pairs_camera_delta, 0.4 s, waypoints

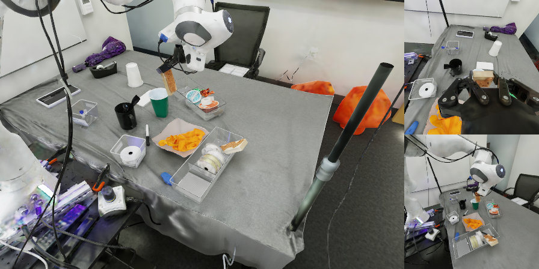R -156 -273 939, -69 20 70, 44 -64 62, 52. Camera 717, 0 -73 -68

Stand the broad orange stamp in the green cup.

position x=-31 y=-23 z=+12 rotation rx=+0.5 ry=-4.9 rz=+7.8 grip=-40
